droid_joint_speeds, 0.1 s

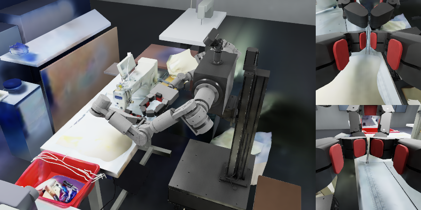R joints -59 59 27 -96 114 22 -76, 407 111 228, 25 95 -19, 97 -25 0, 2. L joints -136 -85 95 -73 -69 115 71, 416 135 206, -22 -78 -59, -95 30 -3, 19. Camera -253 1516 1363, 31 -77 -56, -93 -37 0

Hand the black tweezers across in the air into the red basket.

[0.00, 0.00, 0.00, 0.00, 0.03, 0.00, 0.00, 1.00, 0.06, 0.01, -0.02, -0.14, -0.03, -0.01, -0.09, 1.00]
